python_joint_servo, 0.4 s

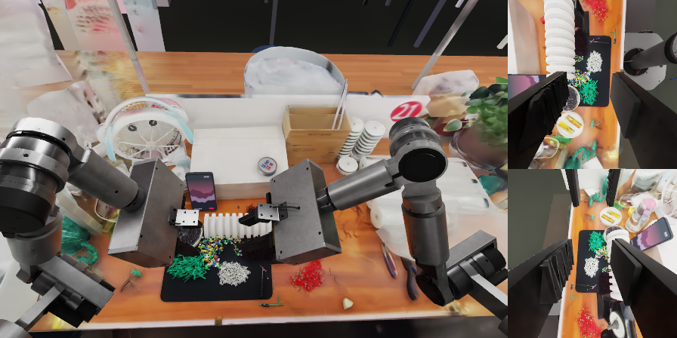R joints 159 -96 -87 -81 52 109 -30, 348 38 296, -1 67 -74, 100 0 -2, 38. L joints 22 95 -78 -103 -59 131 4, 350 147 274, -1 -32 -95, -100 0 0, 44. Camera 186 50 749, 56 -5 -83, -3 -100 3
right.servo_j([2.783, -1.682, -1.527, -1.408, 0.901, 1.906, -0.517])
right.gripper.move(0.038)
left.servo_j([0.378, 1.651, -1.355, -1.790, -1.032, 2.293, 0.077])
left.gripper.move(0.044)

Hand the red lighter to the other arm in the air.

right.servo_j([2.825, -1.572, -1.539, -1.207, 0.796, 1.894, -0.352])
